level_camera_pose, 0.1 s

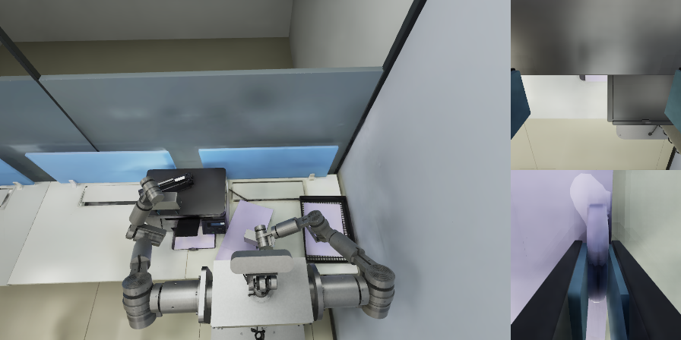R 26 1413 391, 0 100 0, 94 0 -33, 9. L -403 1145 483, -1 100 2, 100 1 3, 82. Camera 1447, 0 85 53, 100 0 0
R507853348500600500594500467009 L399786371499600502600501503082

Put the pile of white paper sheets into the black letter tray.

R506851348500600500594500466000
